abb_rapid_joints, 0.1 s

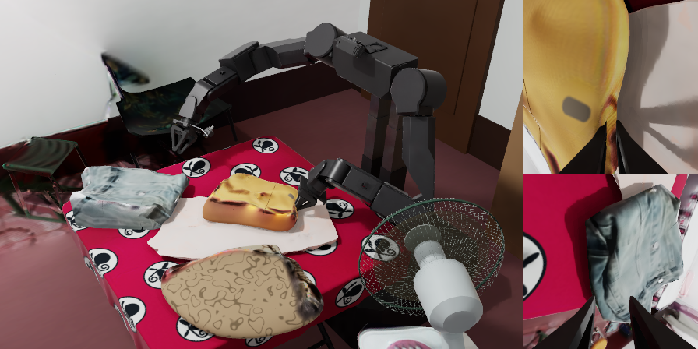R joints -35 62 43 -85 33 37 -14, 497 -396 116, 64 31 -70, 63 32 71, 33. L joints 19 -25 -52 118 -15 -64 -53, 299 30 49, 46 -35 -81, -63 51 -58, 9. Camera 1260 1243 1230, -46 -68 -56, -83 56 0
T_ROB_R: MoveAbsJ [-34.6,61.6,43.5,-85.4,33.3,36.7,-14.5], vmax, fine, tool0;
T_ROB_R: g_MoveTo 33.5;
T_ROB_L: MoveAbsJ [19.2,-25.0,-51.5,117.7,-15.4,-63.8,-53.3], vmax, fine, tool0;
T_ROB_L: g_MoveTo 9.0;

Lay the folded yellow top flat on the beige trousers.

T_ROB_R: MoveAbsJ [-32.1,64.9,40.3,-90.9,28.6,38.2,-9.2], vmax, fine, tool0;
T_ROB_R: g_MoveTo 35.3;
T_ROB_L: MoveAbsJ [19.4,-24.2,-52.0,116.8,-16.0,-63.7,-52.3], vmax, fine, tool0;
T_ROB_L: g_MoveTo 0.0;
